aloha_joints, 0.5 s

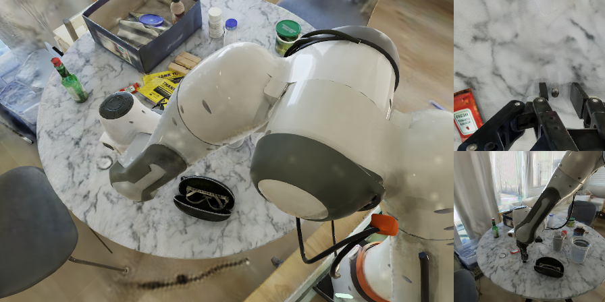R joints 22 34 0 -114 1 149 -49, 561 222 12, 0 0 -100, -94 35 0, 32. Camera 163 288 844, 34 -29 -89, -65 -76 0
[0.382, 0.590, -0.005, -1.998, 0.014, 2.596, -0.863, 0.36]

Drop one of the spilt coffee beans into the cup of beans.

[0.384, 0.589, -0.006, -1.993, 0.013, 2.588, -0.862, 0.36]
